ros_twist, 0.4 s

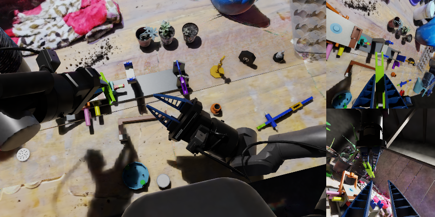R 365 -32 211, 54 76 36, 47 -63 62, 30. L 425 85 222, 38 -44 -81, 38 -73 57, 16. Camera 144 -7 841, 30 -6 -95, -21 -98 0

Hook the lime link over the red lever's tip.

right_twist: {linear: {x: -0.003, y: 0.004, z: 0.011}, angular: {x: 0.00, y: -0.07, z: 0.08}}
right_gripper: {position: 0.031}
left_twist: {linear: {x: -0.018, y: -0.107, z: 0.001}, angular: {x: -0.24, y: 0.12, z: 0.21}}
left_gripper: {position: 0.000}
